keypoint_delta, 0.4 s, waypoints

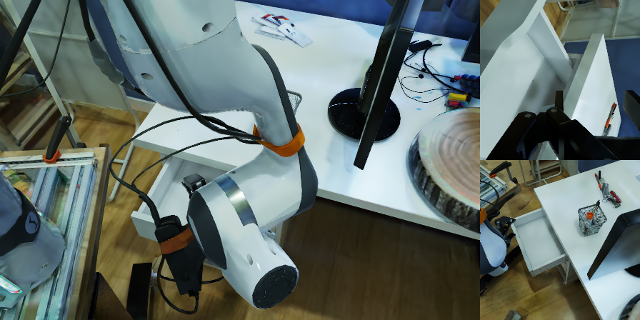R -97 659 436, -41 52 75, -25 -85 46, 64. Camera 748, 0 78 63, 100 0 0

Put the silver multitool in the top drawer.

R518404568476502475452522453
